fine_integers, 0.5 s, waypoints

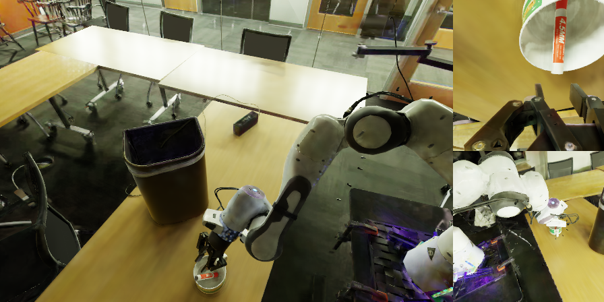R 681 123 151, 39 42 -82, -75 66 -2, 37. Camera 499 421 1038, 20 -68 -71, -96 -27 -1
68093,12301,15059,-10642,23238,3099,3744

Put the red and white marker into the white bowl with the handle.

65923,11889,18059,-10879,23617,3203,3759
